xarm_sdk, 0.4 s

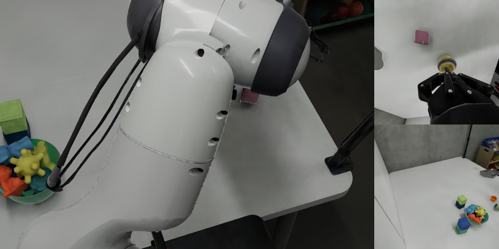R 502 -343 113, 9 25 -97, -93 36 1, 0. Camera -251 -8 1152, 55 -19 -81, -32 -95 0
arm.set_servo_cartesian([502.4, -343.1, 112.9, 179.4, 15.1, -111.5])
arm.set_gripper_position(0)

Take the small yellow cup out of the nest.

arm.set_servo_cartesian([483.9, -322.9, 100.9, 179.6, 26.2, -110.6])
